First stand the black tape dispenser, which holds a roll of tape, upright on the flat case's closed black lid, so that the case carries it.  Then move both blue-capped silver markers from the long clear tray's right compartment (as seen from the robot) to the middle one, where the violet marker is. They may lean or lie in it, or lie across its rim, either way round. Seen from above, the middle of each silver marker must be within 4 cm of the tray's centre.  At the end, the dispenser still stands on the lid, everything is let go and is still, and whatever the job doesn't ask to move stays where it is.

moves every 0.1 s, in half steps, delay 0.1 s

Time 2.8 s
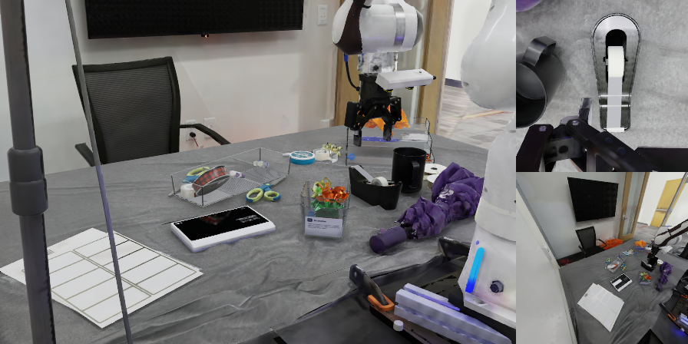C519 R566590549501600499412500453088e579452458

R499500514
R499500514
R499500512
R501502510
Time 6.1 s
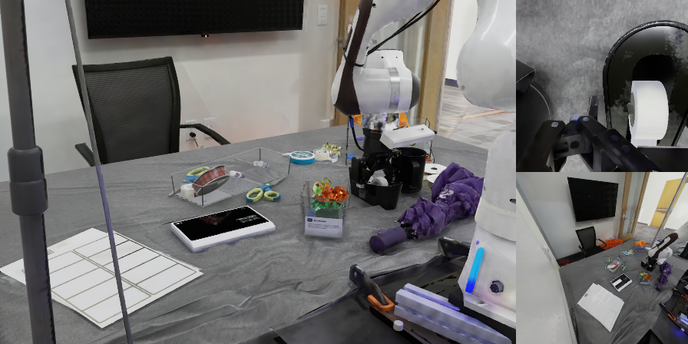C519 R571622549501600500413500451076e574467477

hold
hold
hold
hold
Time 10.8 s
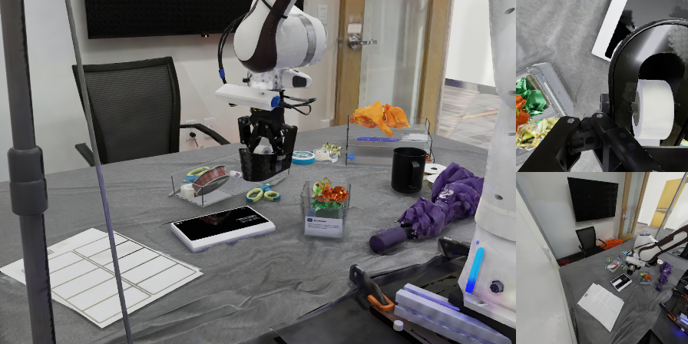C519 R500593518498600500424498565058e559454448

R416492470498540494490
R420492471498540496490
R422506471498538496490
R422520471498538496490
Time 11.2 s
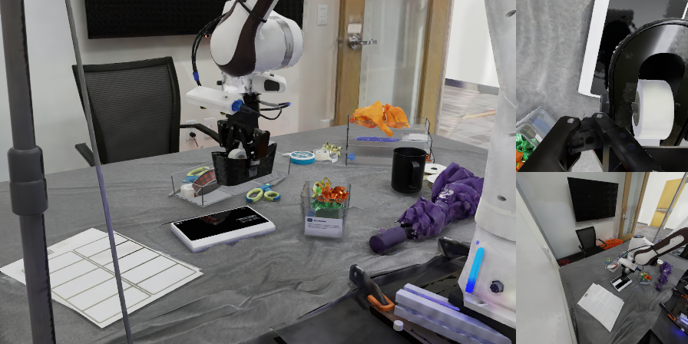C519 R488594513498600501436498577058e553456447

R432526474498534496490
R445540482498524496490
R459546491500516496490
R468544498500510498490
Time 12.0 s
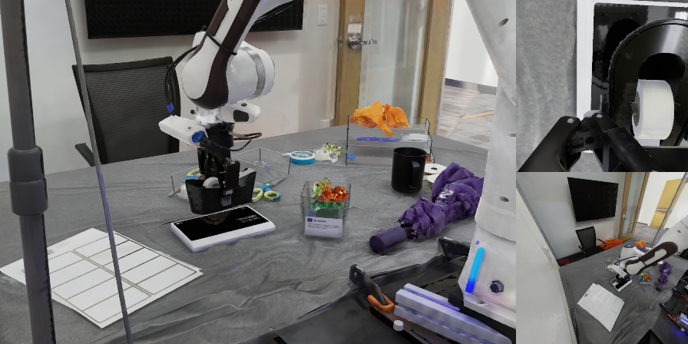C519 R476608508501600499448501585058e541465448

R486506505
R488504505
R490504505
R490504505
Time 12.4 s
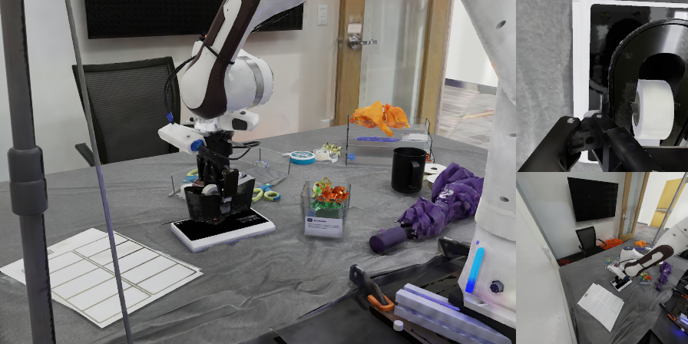C519 R476612508500600500448500586058e539468449

R490502505
R488496505
R488490505
R490486505
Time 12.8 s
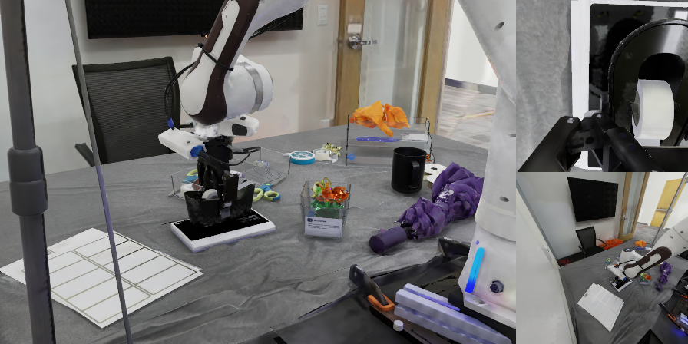C519 R476614508501600500449500586058e538469450

R490484505
R490484505
R492486503
R496488500
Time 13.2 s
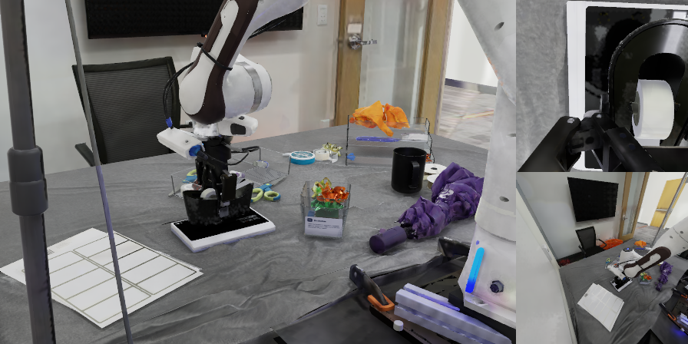C519 R475614508500600500449500586058e538469450

R502490498
R504492496
R506494496
R506494496
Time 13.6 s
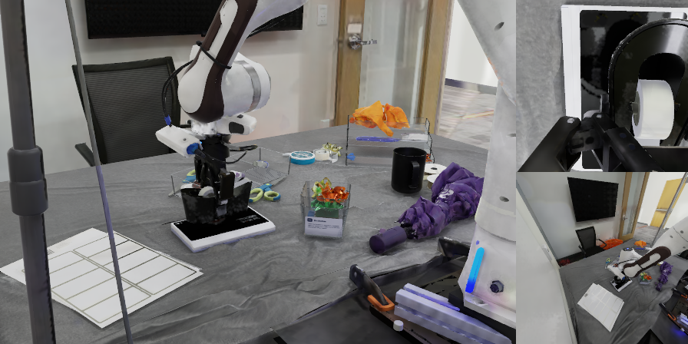C519 R474613509499600501450499587058e538469450

R506496496
R508496495
R506498496
R506500496
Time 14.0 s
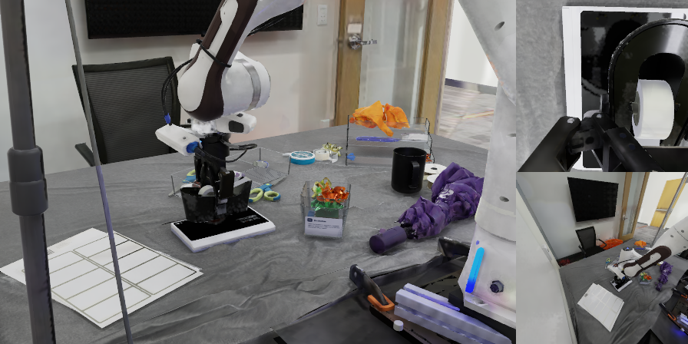C519 R474612509499600500450499587058e538469450

R506500498
R504500498
hold
hold
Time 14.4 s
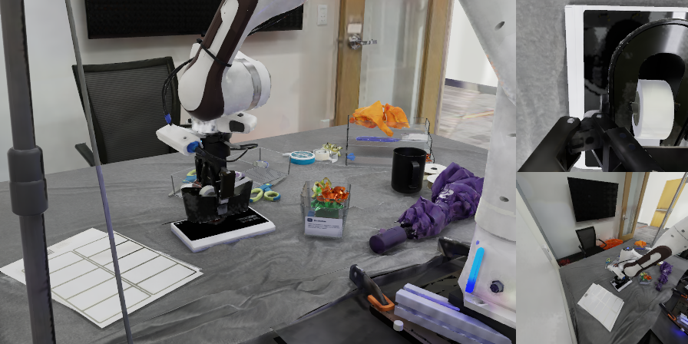C519 R474612508500600500450500587058e538468450

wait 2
R500506500
R500512500
R500514502
R498518502
R496524504
R494524504
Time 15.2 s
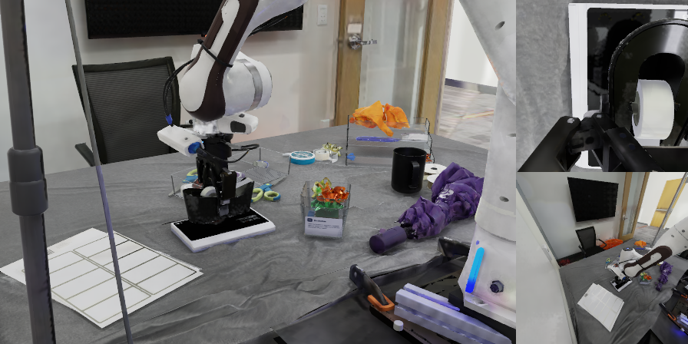C519 R475613508500600500450500587058e538468450

R494528506
R493530509
R493532509
R491534511
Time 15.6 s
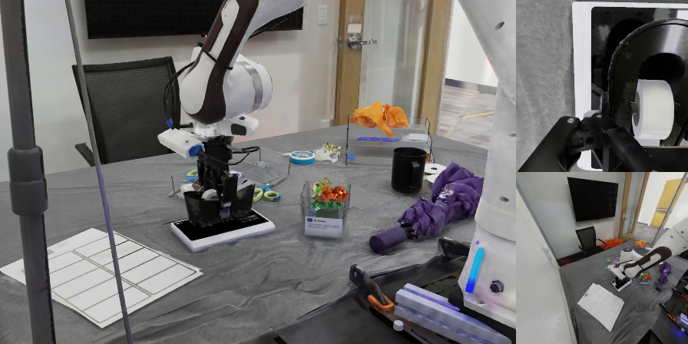C519 R476614507501600499450501587058e538469450

R487534513
R487534513
R485534513
R485534513
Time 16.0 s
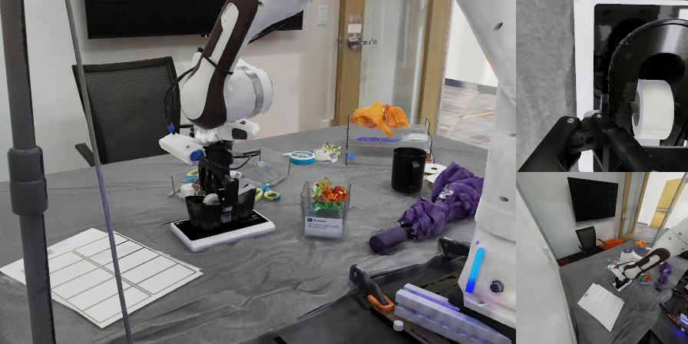C519 R477617507502600499450502587058e537470450

R483536515
R483536515
R500500500500500500490
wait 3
R500500500500500500526
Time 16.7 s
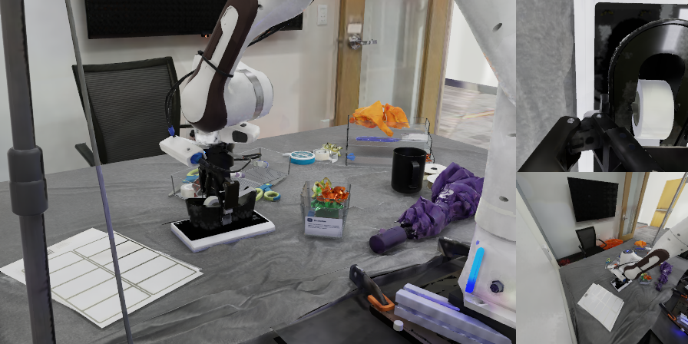C519 R477618506502600499450502587058e537470451

R500500500500500500526
R500500500500500500526
R502502498500500500519
R504490498500500498509
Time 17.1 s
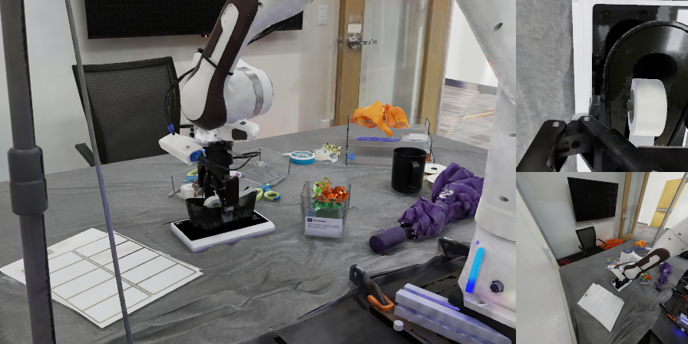C519 R476616507501600499450501587079e537470450

R506474498
R504436498500498500500
R502400498500494500500
R509376513502482500500
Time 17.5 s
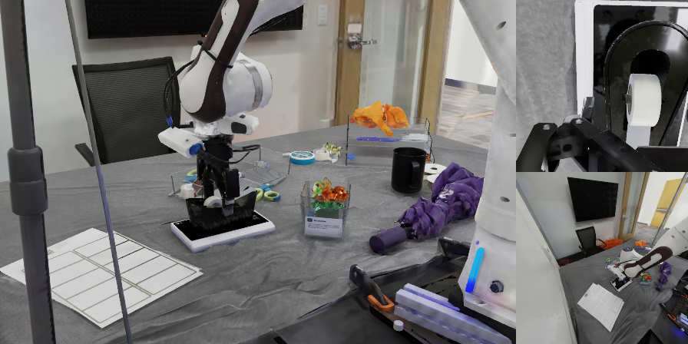C519 R476612507501600499450502587084e539467448

R516366529506470500500
R528400556506466500500
R537438576506466498500
R540474588506468498500
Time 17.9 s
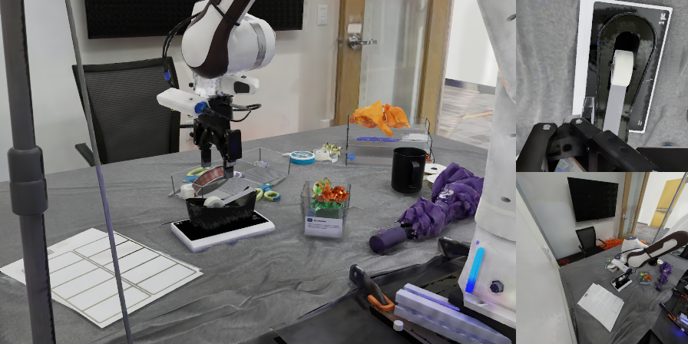C519 R477592511500600500441500581084e547459445

R539500598508468495500
R531510604508468495500
R523512609508468497500
R520516613508468497500
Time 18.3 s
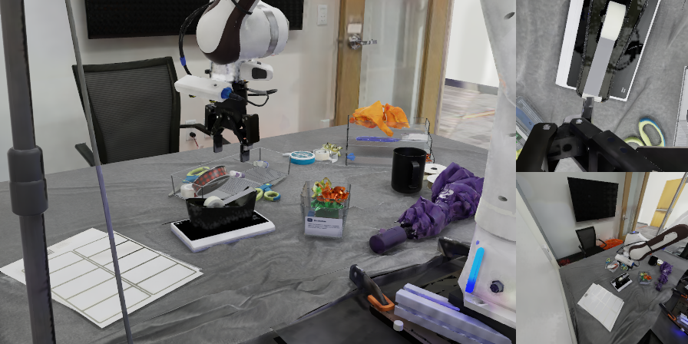C519 R484589523499600502430498571084e551458448

R518518615508468495500
R514522615508468495500
R512522613508468495500
R512524613508468497500
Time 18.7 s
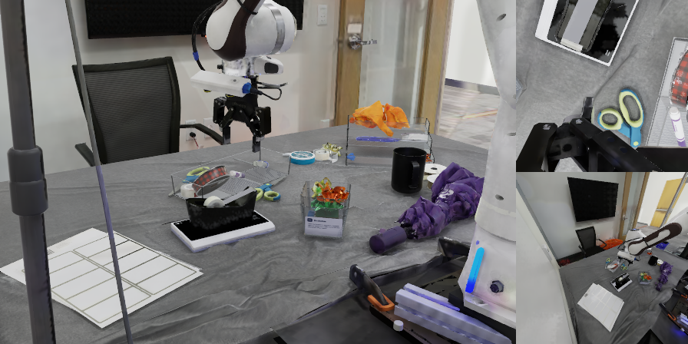C519 R489588537498600505421495561084e551460454

R514524613506468498500
R514526613506468498469
R514526615506468498469
R514528613506468498472
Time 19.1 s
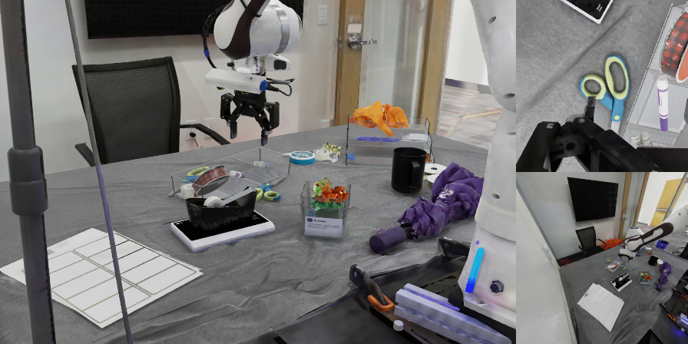C519 R493588551497600508413493549076e551464460

R512528613504468498483
R512528613504468498493
R512528613504470498500
R512530613504470498500
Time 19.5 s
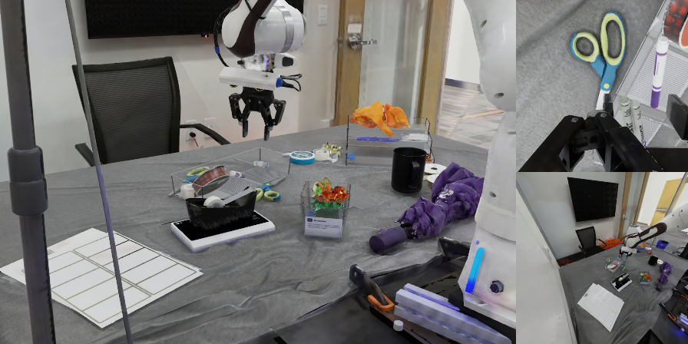C519 R497588565496599510407493536053e552469467

R509530606504472500500
R506532594504476500500
R503532582504478500500
R498530564502484500500
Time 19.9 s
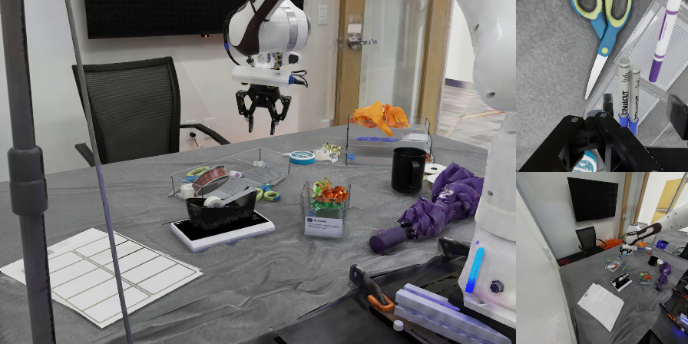C519 R501589578495599512403492524053e553474473

R496528554502486500500
R495526548500488500500
R495526544500488500500
R497526542500490500500
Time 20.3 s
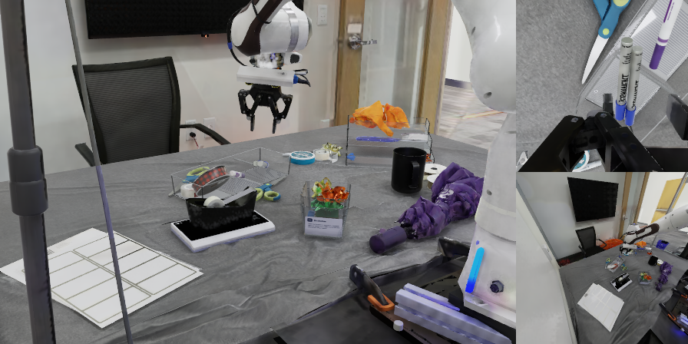C519 R502589583494599513402492519053e553478477

R499528540502490500500
R499528538502490500500
R501528538500490500500
R498528534500492500500
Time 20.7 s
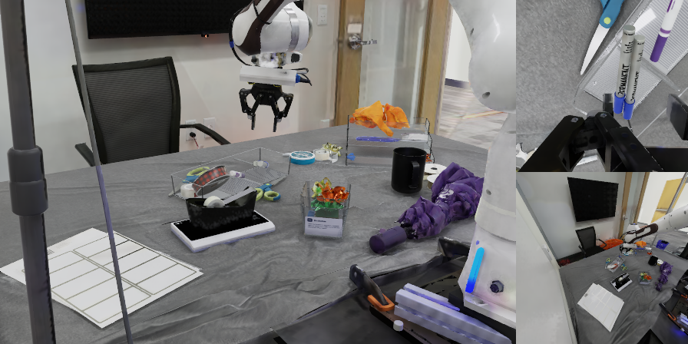C519 R502589587494599513401492515053e554480479

R498526528
R495526522
R495526518
R495526518
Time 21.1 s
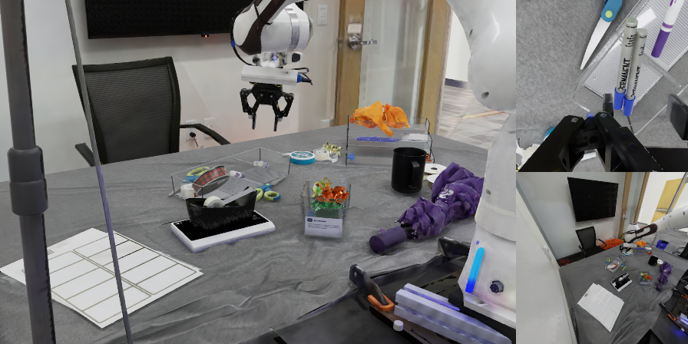C519 R503589588494599513401492514053e554481480

R497526518
R497524516
R499516514
R499508510
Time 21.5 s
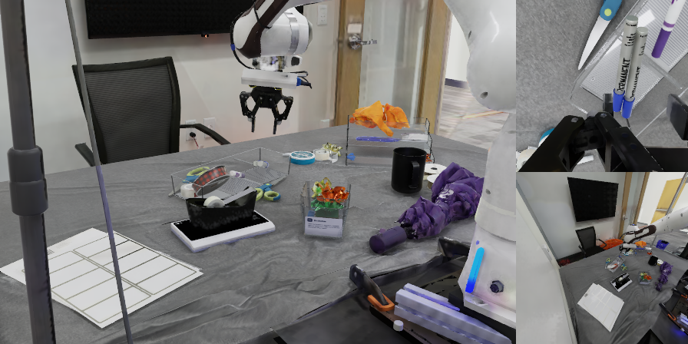C519 R502592590493599512401492513053e554484481

R498498504
R500494500
R502494496
R504496496
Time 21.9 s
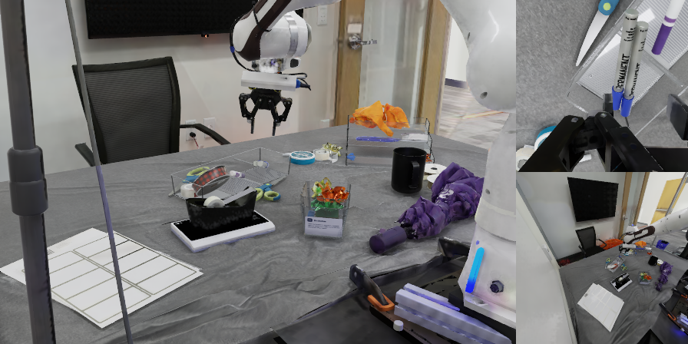C519 R502593591493599513401492512053e554485482

R504498494
R504498494
R504498494
R504498494
R504498496
R504498494
R504498496
R504498496
R502498496
R502498496
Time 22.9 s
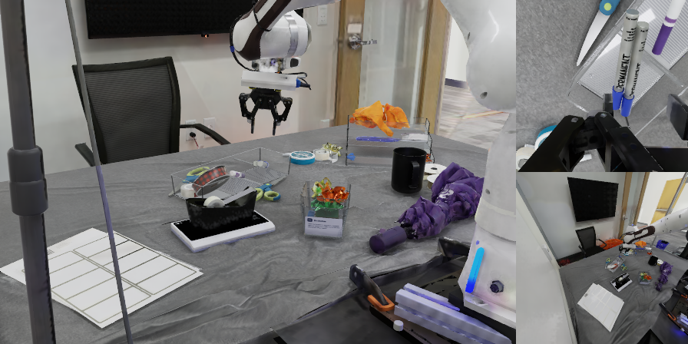C519 R502593591493599513401492512053e554485482

hold
hold
hold
hold
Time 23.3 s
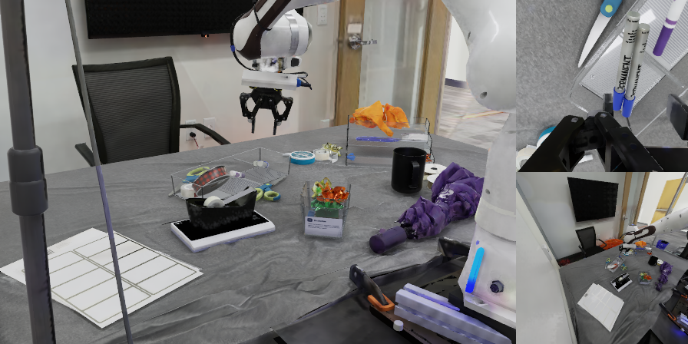C519 R502593590493599512401492512053e554485482

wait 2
R496520506
R497538512500502500500
R495566520
R492588529502504500500
R488574535
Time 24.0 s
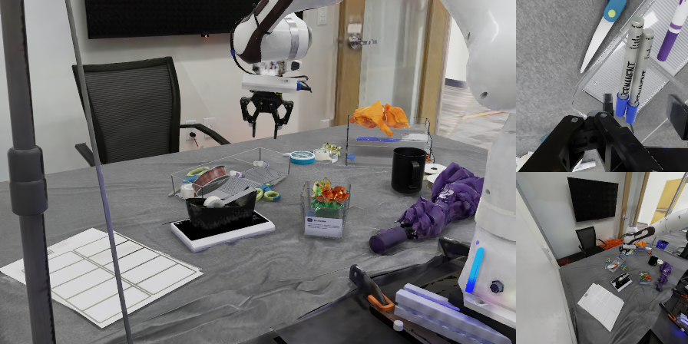C519 R503596589495599511401493513053e553486483

R487572541506504504500
R485566543506502504500
R487548539504502504500
R484546537504502504500
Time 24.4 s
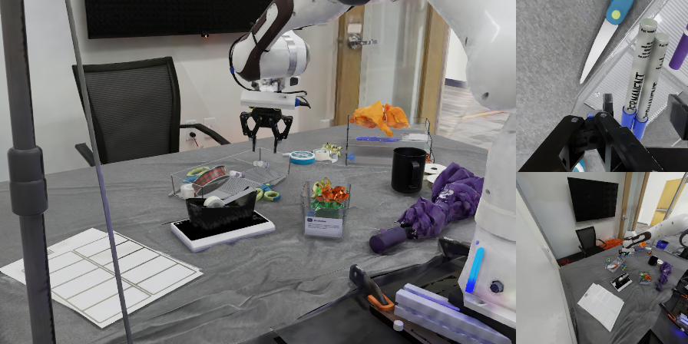C519 R503606590496599511401494514053e552492485

R484544537504500506500
R484546535504500506500
R486538533504500506500
R484536531504500506500
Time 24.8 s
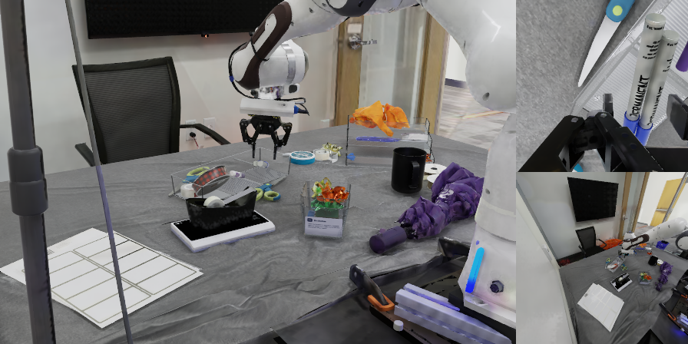C519 R503611592496599511401495514053e551497487

R484532529504500506500
R484532529504500506500
R484532529504500506500
R484534529504500506500
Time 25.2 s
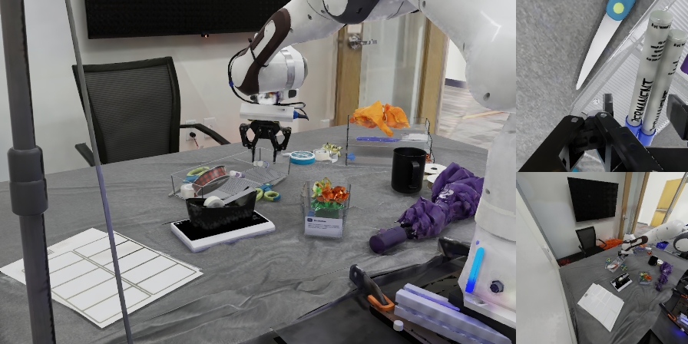C519 R503614592497599511401495514053e551499487

R484534527504500506500
R486528527504502506500
R486522525505502508500
R486516525505502508500
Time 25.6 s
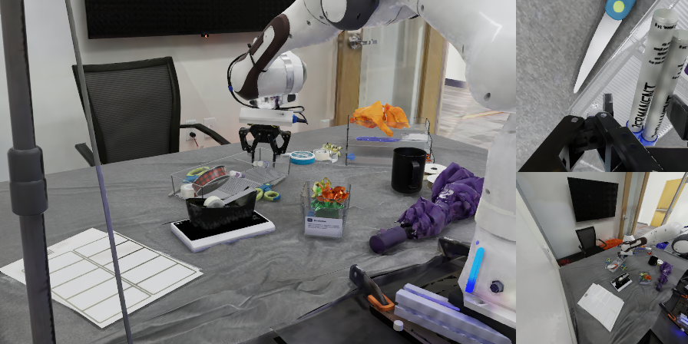C519 R502617593497599511401495514053e550502488

R488514525505500508500
R488512523504500506500
R487512521504500506500
R487512519502500506500
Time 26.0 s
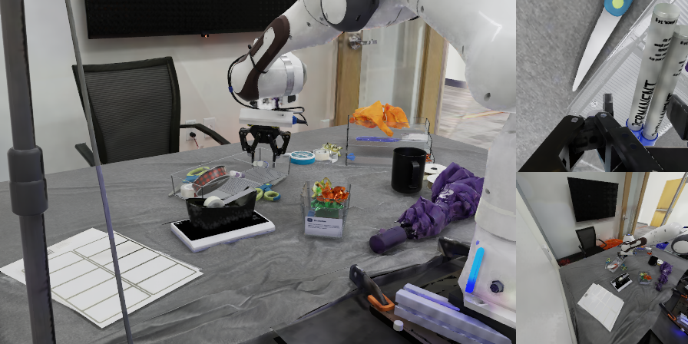C519 R502617594496599512401495514053e551503488

R489510513
R493506509
R496500504
R498498500
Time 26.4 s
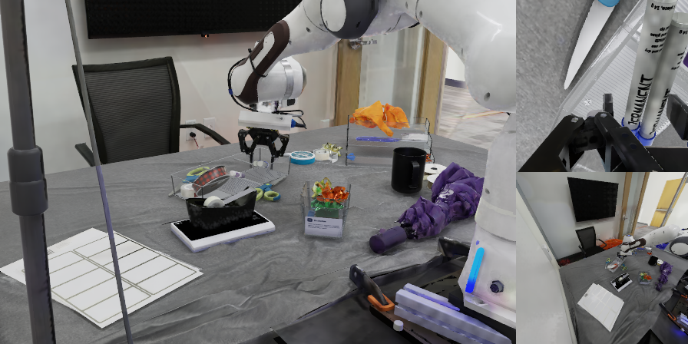C519 R501619596494599513401492515053e551506489

R498496498
R500496496
R502498496
R504498496
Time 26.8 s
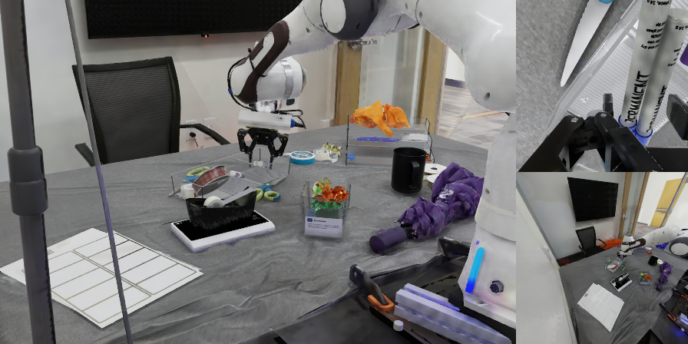C519 R500619596494599513401492515053e551506489

R504498496
R504498496
R504498496
R504498496
R504498496
R504498496
R504498496
R502498496
R502498496
R502498496
R502498496500500500460
R502498496500500500460
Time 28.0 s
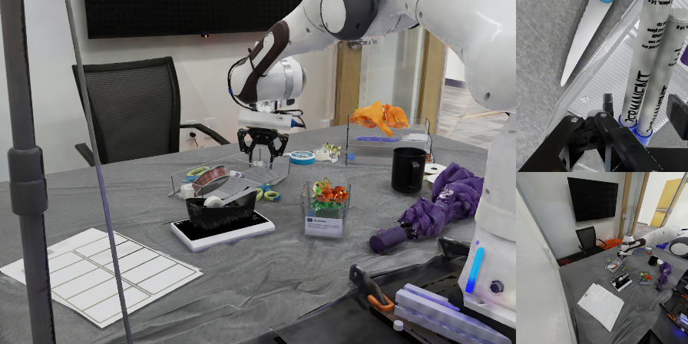C519 R500619596494599513401492514052e551506489

R502498496500500500460
R502498498500500500460
R500498498500500500470
R500498500500500500471
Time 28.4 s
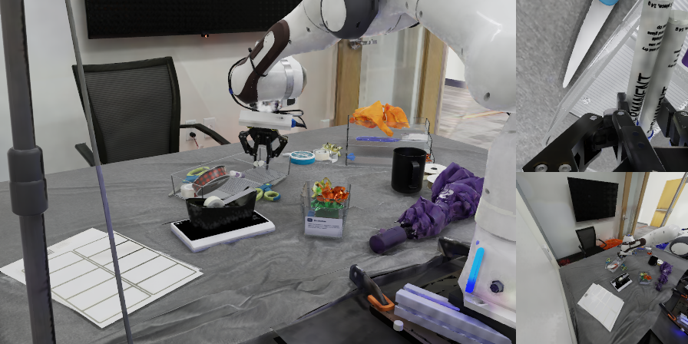C519 R501619596494599513401492514030e551506489

R498498500500500500471
hold
R498480496
R497462492
R495446488504508498490
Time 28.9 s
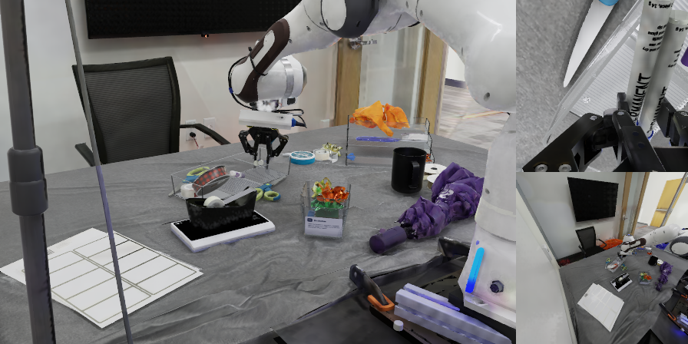C519 R501618596494599513401492514030e551504489

R493436482506514494490
R489438479511528489490
R484446477515540485490
R478460473517546483490
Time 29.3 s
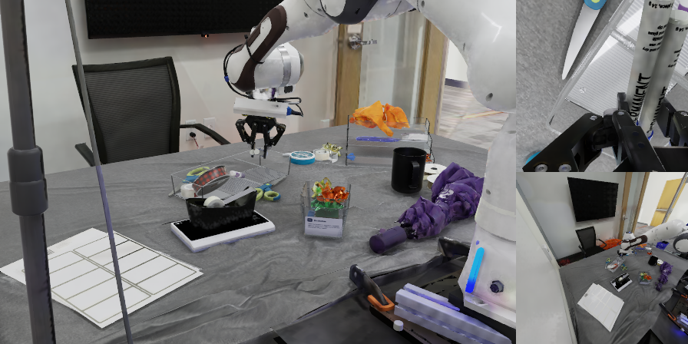C519 R499609594496599516402493521030e548498485

R474470474521548481490
R472482474523548478490
R472488474523548478490
R470494476523548478490
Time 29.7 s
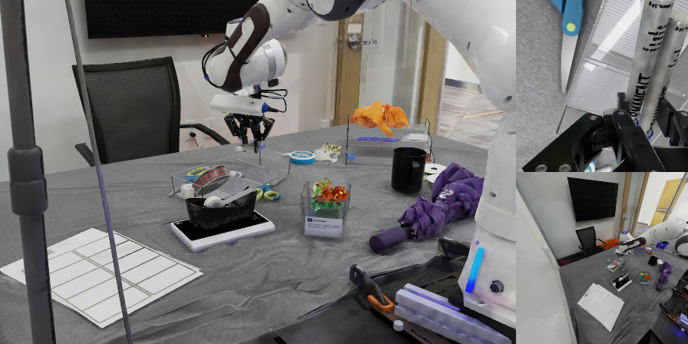C519 R493604589508597523409497542030e540495477

R469500480523548478490
R467512488525546478490
R464522494525544478490
R468520508521530483490
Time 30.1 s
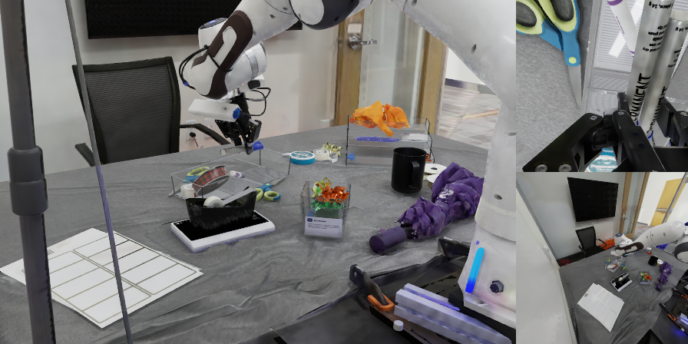C519 R489603582522594526422501563030e533496471

R473528518517518487490
R480530523513508491490
R484530523511504491490
R485522521512502493490
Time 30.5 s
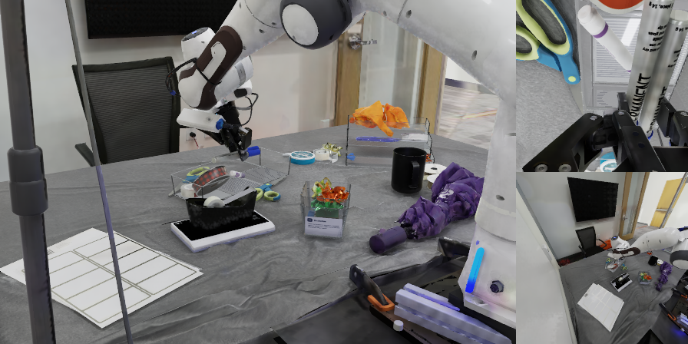C519 R487607580528592527429501570030e529502469

R483518521510500493490
R483518521510500493490
R483518521510500495490
R485522519510500495490
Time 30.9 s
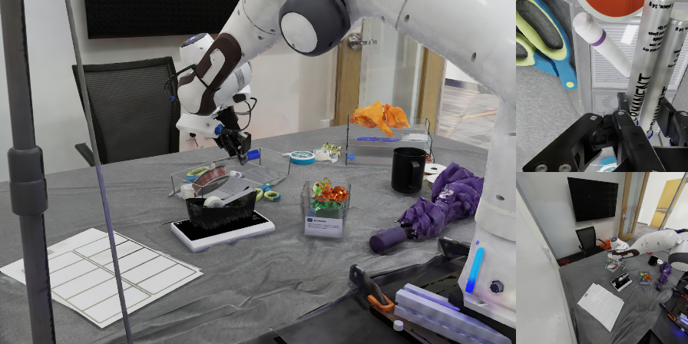C519 R486609580529592527429501570029e529504469

R487524519510500495490
R485520521510500495490
R483514521510500495490
R484510523510500497490
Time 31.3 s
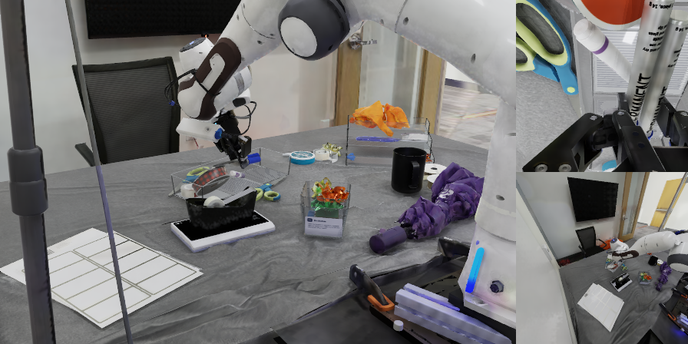C519 R487612580530592527429502571029e528506470

R484506523510500497490
R486506523508500497490
R485506521508498497490
R483504519508498497490
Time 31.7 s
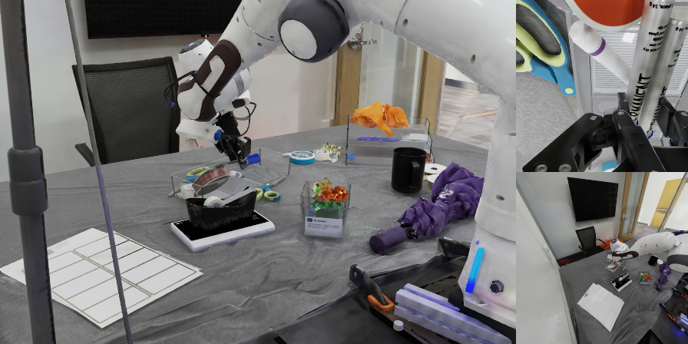C519 R487613581530591528430502571029e528507470

R481500515506498498490
R481494509
R488494505
R494496502
